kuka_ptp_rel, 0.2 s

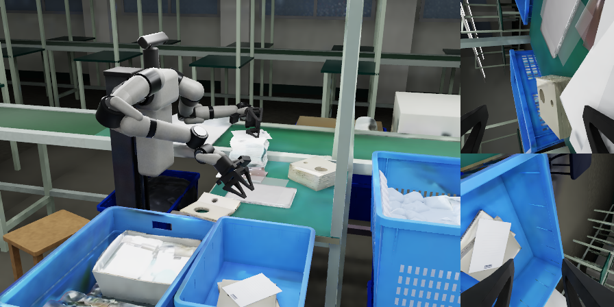R joints -29 80 -46 -133 -2 50 -7, 485 -299 165, 75 -14 -64, 62 -17 77, 43. L joints 30 48 48 -101 0 -87 -54, 319 337 177, 55 -77 -32, -19 26 -95, 88. Camera 934 -1643 812, -33 88 -34, 94 35 0

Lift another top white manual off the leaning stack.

R: PTP_REL {A1 0.00, A2 4.42, A3 -0.34, A4 -2.31, A5 -3.03, A6 -10.47, A7 1.33}
R: GRIP(44.5)
L: PTP_REL {A1 2.77, A2 3.15, A3 2.81, A4 -1.51, A5 2.07, A6 1.42, A7 0.51}
L: GRIP(89.6)
